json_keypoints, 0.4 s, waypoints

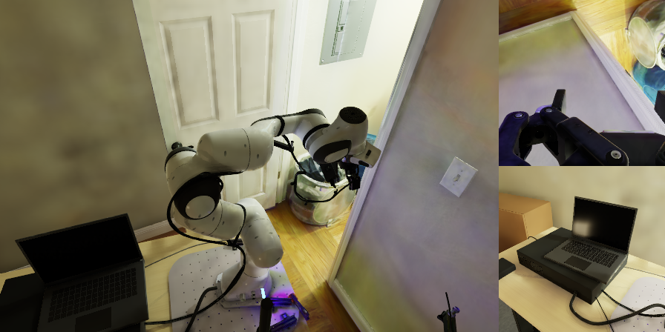R 94 -375 281, 20 -30 -93, 97 -11 24, 84. Camera -550 181 1000, 73 -21 -65, -27 -96 0
{"arm": {"points": [70.8, -338.4, 392.9, 44.3, -369.2, 268.6, 144.5, -380.2, 293.3]}}

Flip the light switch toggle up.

{"arm": {"points": [40.4, -357.8, 387.4, 25.8, -394.6, 262.8, 120.6, -413.5, 300.5]}}
